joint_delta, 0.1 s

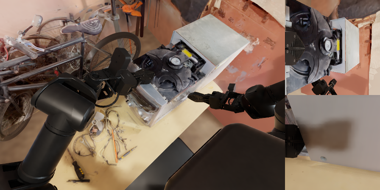R joints -51 -102 123 -123 -168 -12 36, 262 -387 47, 77 28 -57, -60 2 -80, 0. L joints -68 27 -59 -110 54 53 -31, 393 -163 335, -2 -84 -54, -100 4 -2, 0. Camera 172 54 816, 33 -26 -91, -62 -78 0

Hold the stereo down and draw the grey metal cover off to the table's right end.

R499495498505500503499500 L503507492504498509501500
